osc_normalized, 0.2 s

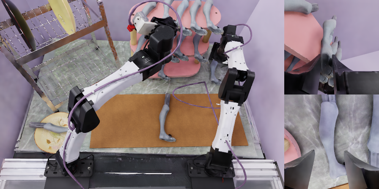R 550 -418 67, 41 -18 -89, -39 -92 1, 57. L 456 -92 421, 100 2 4, -2 -44 90, 22. Camera -184 19 944, 52 -2 -86, 0 -100 3

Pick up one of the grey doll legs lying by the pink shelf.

[-0.005, -0.002, -0.004, 0.000, 0.000, 0.000, -0.30, 0.000, 0.000, 0.000, 0.000, 0.000, 0.000, 1.00]
